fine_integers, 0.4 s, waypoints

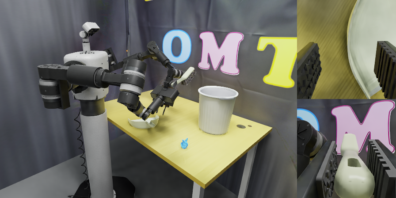R 540 -48 330, 49 75 44, 84 -55 0, 22. L 461 42 94, -23 -17 -96, -96 17 20, 39. Camera 504 -1153 627, -10 93 -34, 99 10 0
54033,-4834,32969,-11755,-6321,-18843,2207,46143,4177,9440,18556,-21606,-301,3919

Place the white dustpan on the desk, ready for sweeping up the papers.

53817,-4716,32852,-11778,-6347,-18836,0,45518,3543,6193,18554,-21600,-295,3854
